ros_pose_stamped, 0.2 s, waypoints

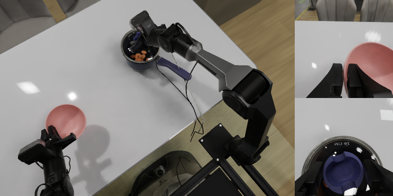R 551 -198 137, 65 11 -75, 15 -99 -2, 59. L 416 253 141, 92 -7 -39, -8 -100 0, 5. Camera 171 22 772, 25 -16 -96, -55 -83 0
right_pose: {position: {x: 0.5512, y: -0.1979, z: 0.1371}, orientation: {x: -0.934, y: -0.067, z: -0.350, w: 0.034}}
right_gripper: {position: 0.0588}
left_pose: {position: {x: 0.4162, y: 0.2531, z: 0.1405}, orientation: {x: 0.834, y: -0.031, z: 0.551, w: 0.023}}
left_gripper: {position: 0.0051}

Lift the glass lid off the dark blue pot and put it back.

right_pose: {position: {x: 0.5515, y: -0.1986, z: 0.1329}, orientation: {x: -0.933, y: -0.071, z: -0.350, w: 0.032}}
right_gripper: {position: 0.0174}
left_pose: {position: {x: 0.4104, y: 0.2605, z: 0.0853}, orientation: {x: 0.872, y: 0.014, z: 0.488, w: 0.044}}
left_gripper: {position: 0.0000}
